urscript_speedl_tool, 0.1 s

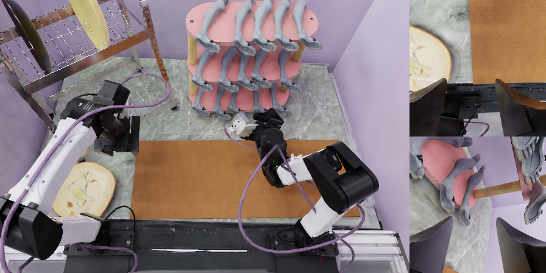R 226 819 575, -10 14 98, 39 -90 17, 59. L -214 758 404, 4 95 32, 100 -4 0, 67. Camera 944, 2 86 52, 100 -3 0

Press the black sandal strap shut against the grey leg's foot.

speedl(in_tool([-0.001, -0.005, 0.009, 0.02, 0.01, -0.01]), a=5) # right
rq_move(80) # right
speedl(in_tool([0.000, 0.000, 0.000, 0.00, 0.00, 0.00]), a=5) # left
rq_move(60) # left
